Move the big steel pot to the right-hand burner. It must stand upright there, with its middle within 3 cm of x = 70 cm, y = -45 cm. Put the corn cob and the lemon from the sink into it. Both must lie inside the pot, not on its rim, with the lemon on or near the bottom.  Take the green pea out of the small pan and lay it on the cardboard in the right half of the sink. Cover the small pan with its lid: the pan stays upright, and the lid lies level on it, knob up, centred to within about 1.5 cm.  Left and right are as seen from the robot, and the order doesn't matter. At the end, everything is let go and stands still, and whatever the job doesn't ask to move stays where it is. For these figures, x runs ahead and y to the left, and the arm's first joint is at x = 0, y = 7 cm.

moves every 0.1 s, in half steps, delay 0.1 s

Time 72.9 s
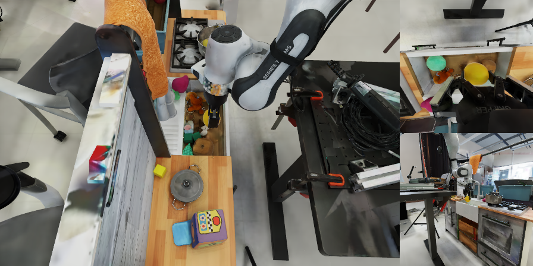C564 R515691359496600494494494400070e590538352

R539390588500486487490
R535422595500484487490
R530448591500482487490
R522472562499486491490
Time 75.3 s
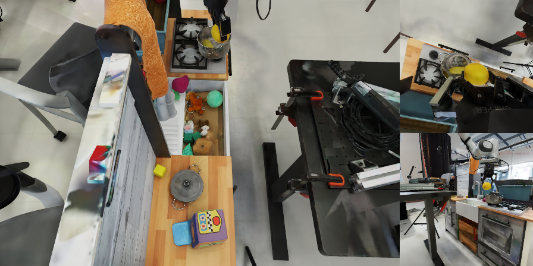C564 R523657423519598500531494405070e601534369

R502502572507492492490
R502512561506494494490
R505520552504496493490
R505524550504496493490
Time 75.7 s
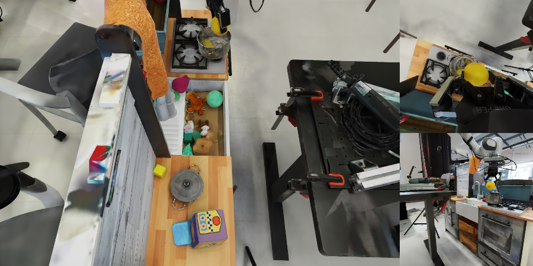C564 R523657431521598502535494406070e600539371

R508524549506498495490
R506522548506498495490
R508520547506498495490
R507516544506498495490
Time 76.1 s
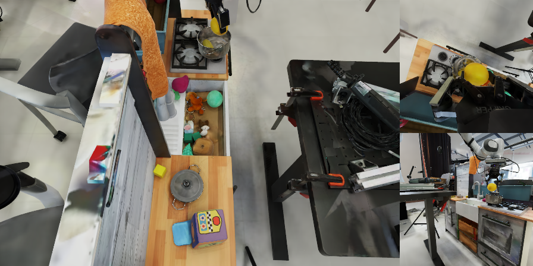C564 R523660434522598502536494407070e599543372

R508516542506498495490
R509514538504498495490
R510510535504498495490
R509506530504500495490
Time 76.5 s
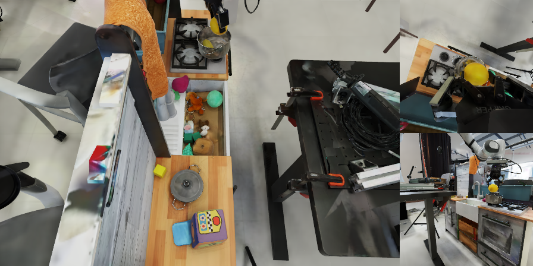C564 R523661436522598502537494407070e599546373

R510504528506500495490
R509504526506500495490
R509504524506500495490
R508504521
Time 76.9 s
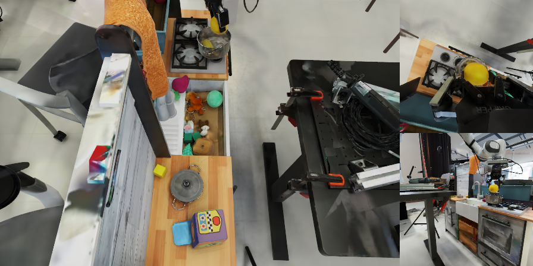C564 R523662437522597503537494407070e599548374

R506504514
R503502509
hold
hold
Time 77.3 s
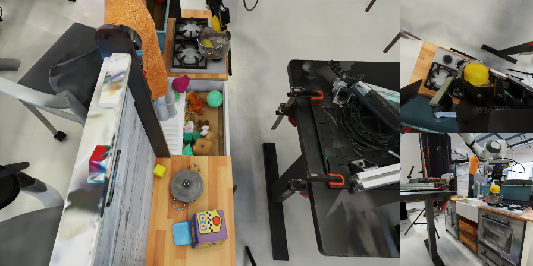C564 R524662440524597504537495407070e599549374

R499498497
R499498496
R499498496
R499500496
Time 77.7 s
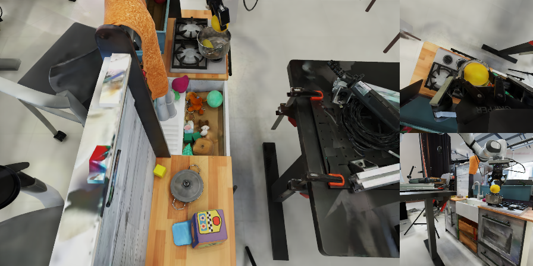C564 R524662440524597505537496407070e599550374

R499500496
R499500496
R499500496
hold
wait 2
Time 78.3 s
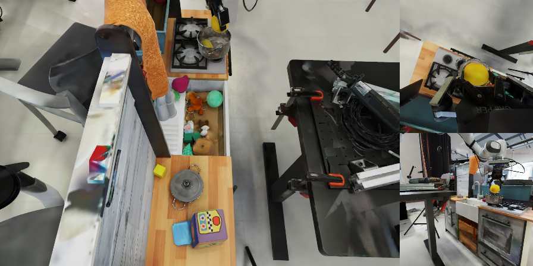C564 R523662440524597505537496407070e598550374

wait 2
R503522497
R503542497499500502490
R503556497501500504490
R499558497
R496552501502500507490
R494542505502500507490
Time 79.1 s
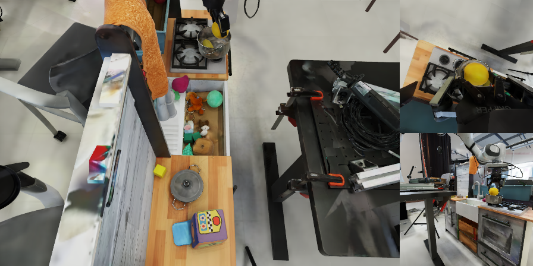C564 R525669438524597504536495407070e598552374

R493532508
R493526510
R493524510
R492524512
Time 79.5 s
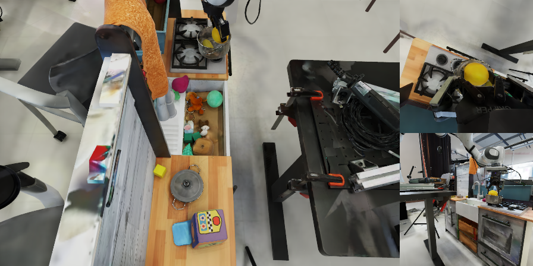C564 R525673437524597504536495407070e598555375

R491526514
R491524514
R489518515
R488512517
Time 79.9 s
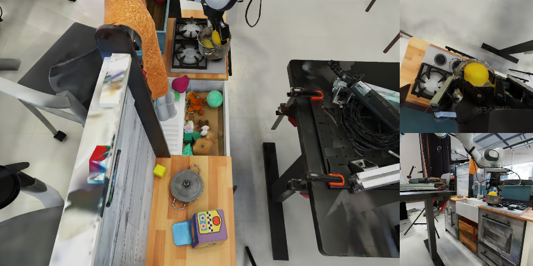C564 R525676437524597503536494407070e598556375

R488508517
R488508517
R489508515
R492508512
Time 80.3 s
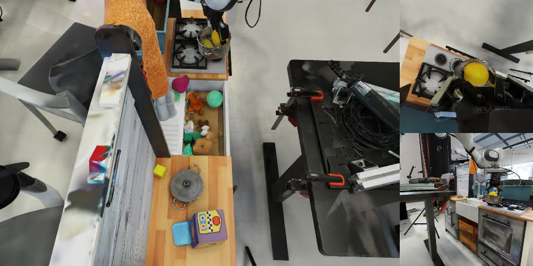C564 R525676438523597504536495407070e598556375

R495506509
R496504505
hold
hold
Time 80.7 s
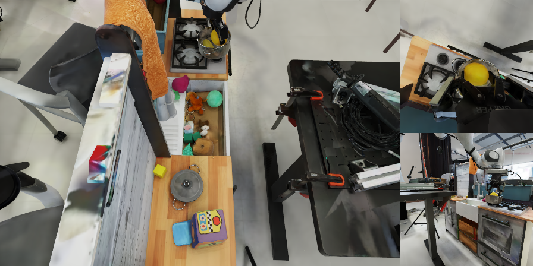C564 R524677439521598505536497407070e598558375

hold
hold
R501498496
R501498496
R501498496
R501498496
R501498496
R501498496
R501498496
R501498496
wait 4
R501498498501500498514
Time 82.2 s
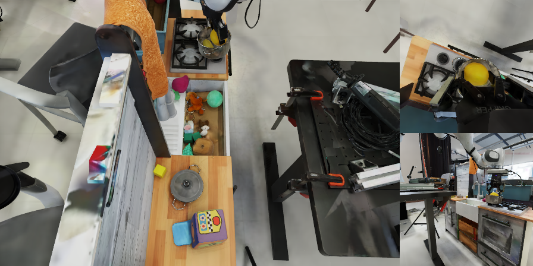C564 R524677439521598505536497407070e598558375

R503498499501500498508
R503498499501500498508
hold
hold
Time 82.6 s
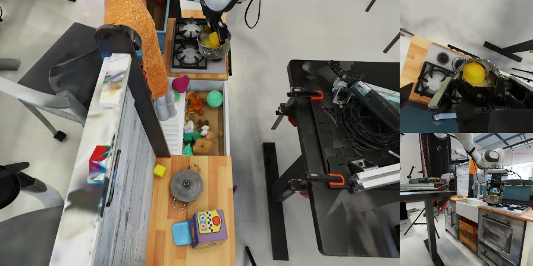C564 R524677439521598505537497407077e598558375

hold
hold
hold
hold
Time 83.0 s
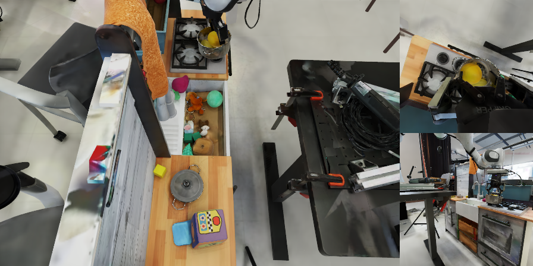C564 R524677439521598505537497407077e598558375

hold
hold
R493462496493500510500
R483426495488502519500
R484392478481502532500
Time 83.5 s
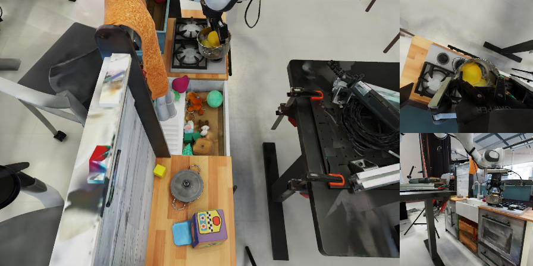C564 R523676439521598504536496407077e598556375

R489374463476502543500
R511408447475500545500
R528446440477500541500
R536484440480500536500
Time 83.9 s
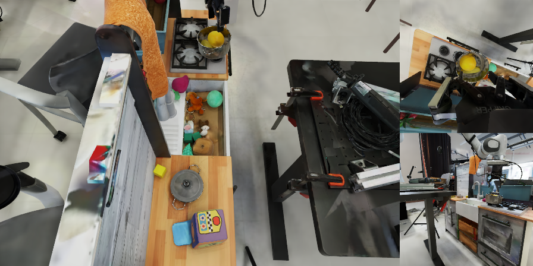C564 R520660436503600494536493407077e605541378

R528502452488500525500
R520508462491500522500
R509506471493500523500
R503504476493500523500
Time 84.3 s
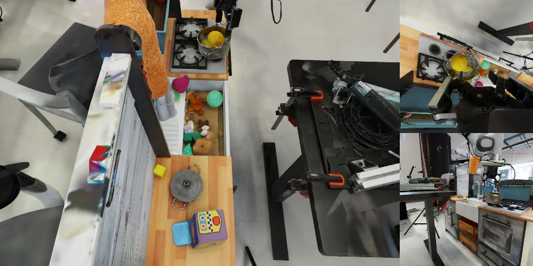C564 R526661429492599486536490407077e612532381

R503500484493500521500
R502500488493500521500
R499498489495500522500
R499498491495500522500
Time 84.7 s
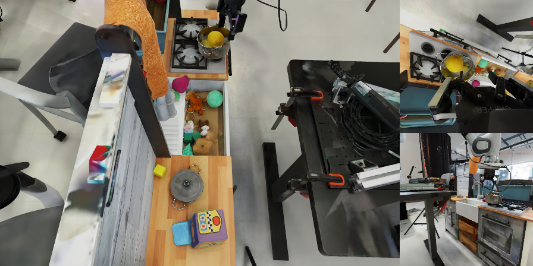C564 R528663426485597481536488408077e616530383

R495496494497500516500
R492492499500500513500
R488488505501500511500
R484486505503500509500
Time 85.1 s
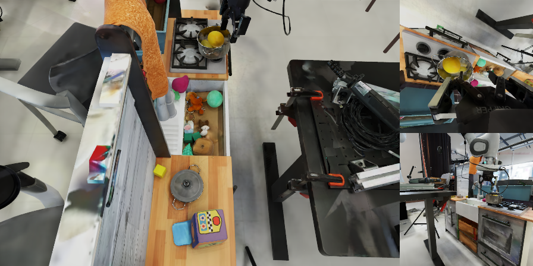C564 R529664424481596479537487408077e618530385

R486486506503500509500
R485488508503500509500
R489490507502500507500
R494494505
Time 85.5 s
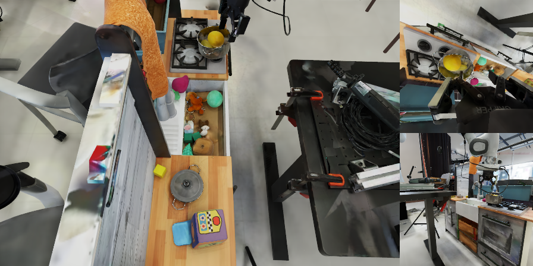C564 R528663425479596480538489408077e619529385

R499498504
hold
hold
hold
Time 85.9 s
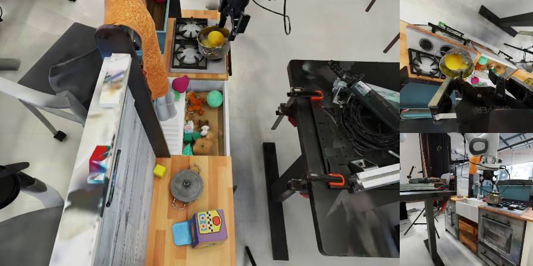C564 R527662425477595480538490408077e620529385

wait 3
R495524496500500500460
R492540493500502500460
R488554492500502500460
R485558493502500501464
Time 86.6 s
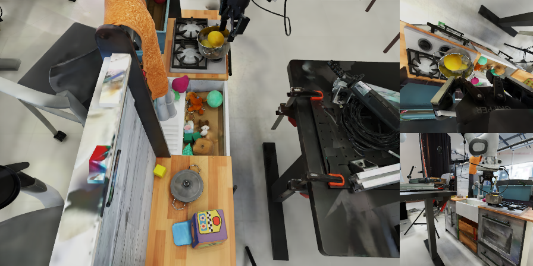C564 R528664424477595480538490408061e619529385

R483556495502500501473
R482548498503500499482
R482540503503500499491
R482536509
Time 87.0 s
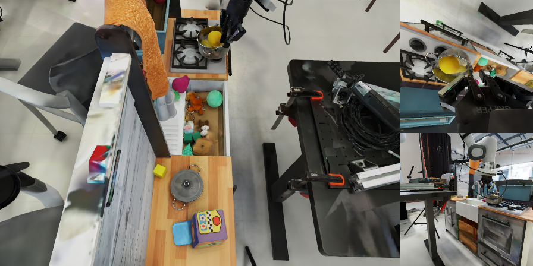C564 R527670422477595480537489408029e618533386

R484534512
R484534512
R484536512
R484532512
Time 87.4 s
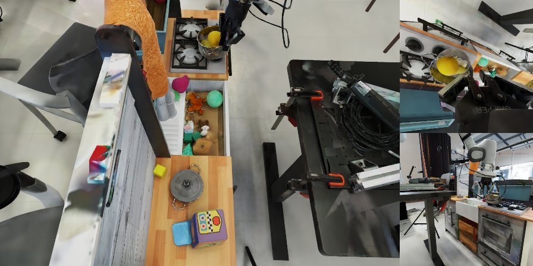C564 R526672421477595480537489408029e617535386

R486528512
R488522513
R487518515
R489518515
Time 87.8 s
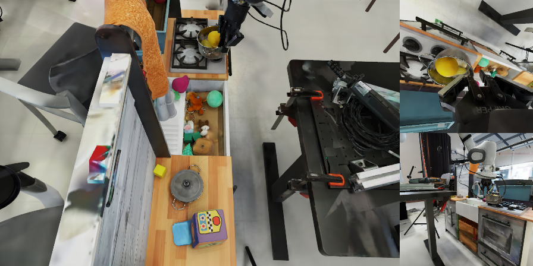C564 R526674421476595480537489408029e616536387

R489518513
R491516510
R492514506
R497508503
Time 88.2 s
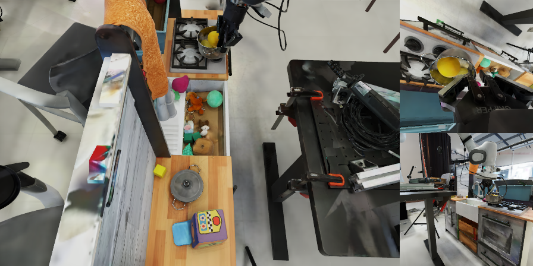C564 R525675422477595481537491408029e615538386

R499502502
R504498501
R504496501
R504496499
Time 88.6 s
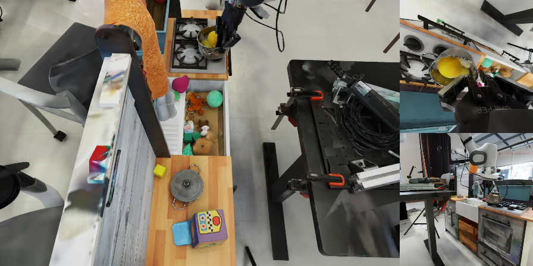C564 R524676423477595481538491408029e614539386

R505496497
R505496497
R505496497
R505496497
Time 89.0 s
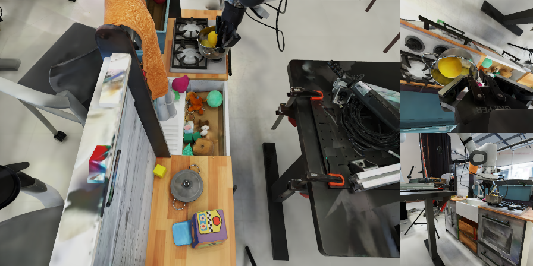C564 R524676423477595481537491408029e614539386

R505496497
R505496497
R503496497
R503496497
R503496499
R503496499
R503496499
R503498499
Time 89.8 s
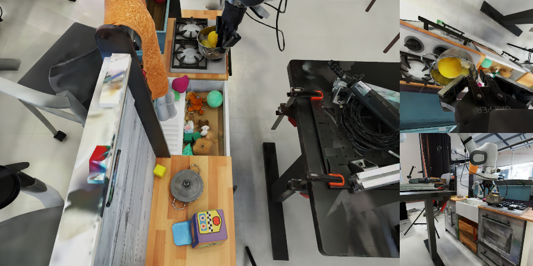C564 R524676423477596481537491408029e614539386

hold
R501500496
R501500496
R501500496500500500472
R501498498500500500472
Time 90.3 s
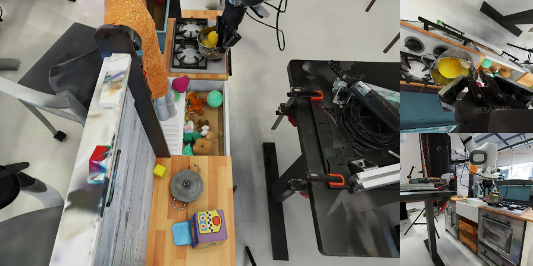C564 R524676423477596481537490408027e614539386

R501498498500500500475
R498498499500500500484
R498500499500500500493
R497500501500500500494
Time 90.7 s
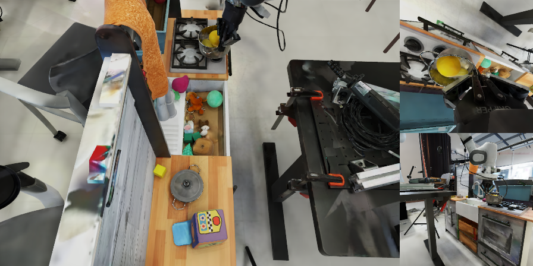C564 R525676422478596481537490408007e615538386

R497500501499500502494
hold
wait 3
R488472511
R478444524
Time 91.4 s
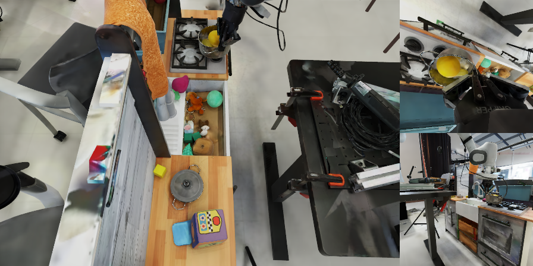C564 R525676422477595481537490408007e615538386

R460444546504508501494
R445452567505518504494
R436470576507526504494
R448490559505522504494
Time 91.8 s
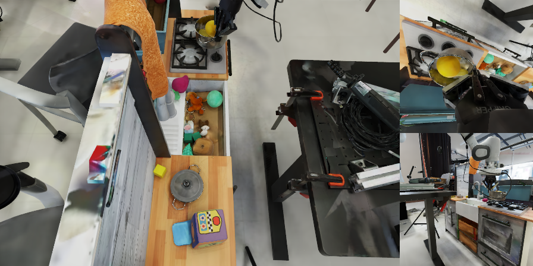C564 R520668429475595483533492406007e615537386

R441510561505524504494
R433524565505526504494
R423530576506530506494
R431528564505524506494
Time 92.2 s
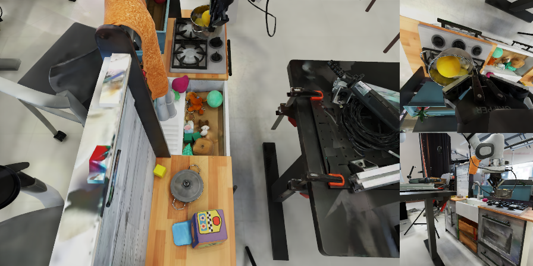C564 R514666437471595489522495402007e613540386

R431534564505522506494
R434536561505520506494
R437536560505520504494
R439536552505516504494
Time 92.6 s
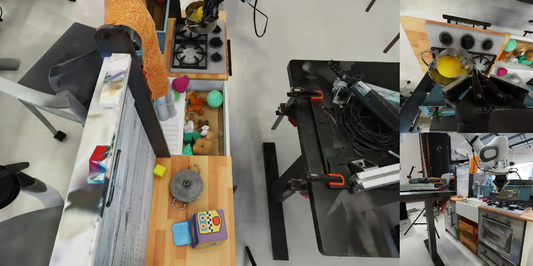C564 R508668445469595494511498401007e609549385

R446532544505514504494
R454534532503508503494
R463534524503506503494
R469532518
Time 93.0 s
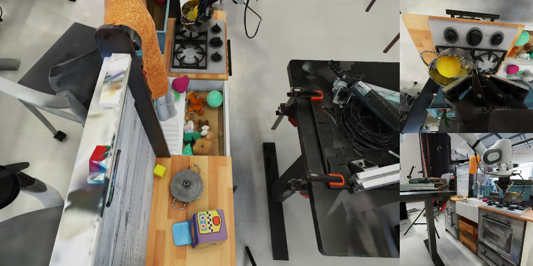C564 R503672451467595498505499400007e606559385

R472530514
R475530513
R475528511
R476526509
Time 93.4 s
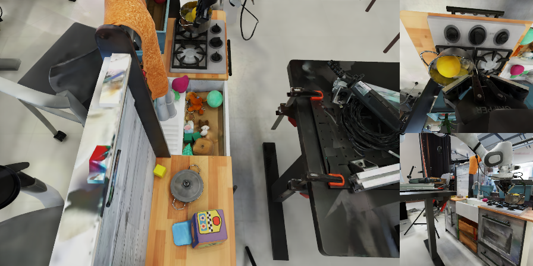C564 R501675452467594498504499400007e605564384

R479522508
R480516504
R482512503
R483510501
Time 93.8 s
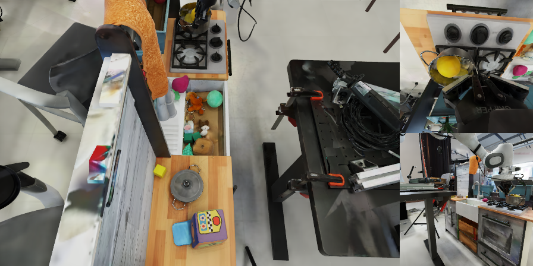C564 R501677453467594498503499400007e605568384

R485510500
R485510500
R487508500
R489502503
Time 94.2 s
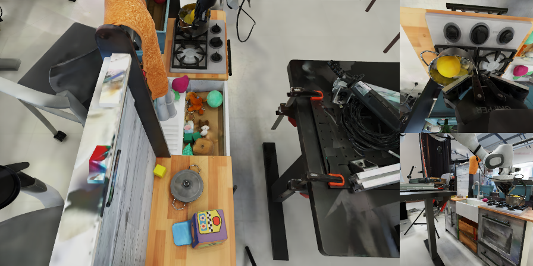C564 R500678453467594498504500400007e604570383

R492498504
R498498506
R503498505
R503498503
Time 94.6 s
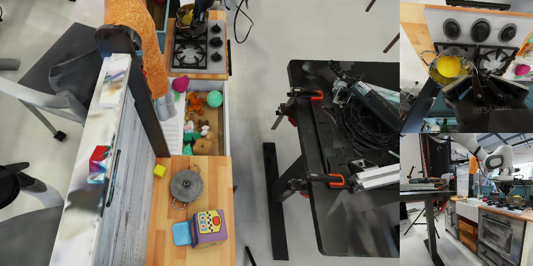C564 R498678453467594499503501400007e603572382

hold
hold
hold
R503498499498500499540
R503498499498500499540
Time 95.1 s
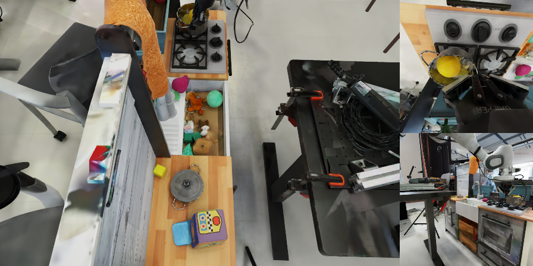C564 R498678454467594500503501400008e603572382

R509478499498500499540
R515462499500500500540
R528432496500500500540
R538408491500500500540
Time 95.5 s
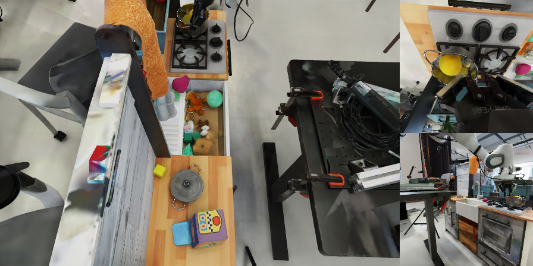C564 R498676454466594500503501400036e603572382

R550388482499498497540
R560378471499498497536
R563380461499498497527
R565386454499496497519
